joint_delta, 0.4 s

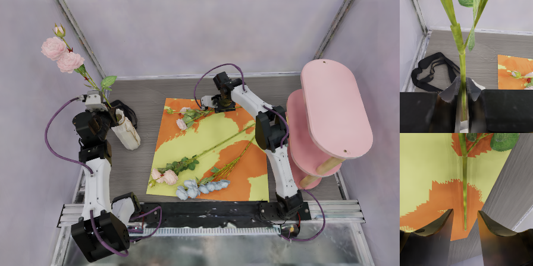R joints 26 137 120 -54 3 -75, 500 -110 56, 32 10 -94, 93 15 33, 34. L joints 19 55 43 3 17 0, 346 369 271, 99 3 -17, 4 -100 4, 3. Camera -156 13 955, 49 2 -87, -1 -100 -3

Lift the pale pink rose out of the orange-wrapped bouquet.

R502510500510500498495 L500500500500500500527
